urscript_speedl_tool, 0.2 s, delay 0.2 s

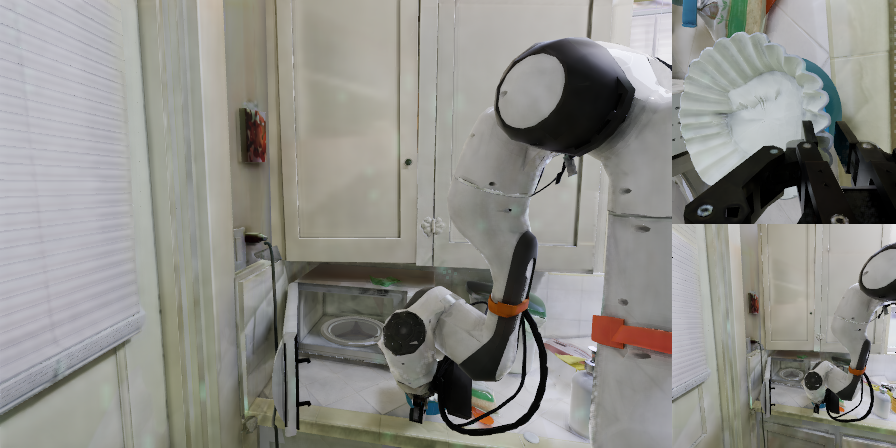R 199 485 702, 27 75 60, -28 66 -70, 17. Camera 561, 0 11 99, 100 0 0

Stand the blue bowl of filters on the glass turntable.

speedl(in_tool([-0.001, 0.002, 0.000, 0.00, 0.00, 0.00]), a=5)
rq_move(255)
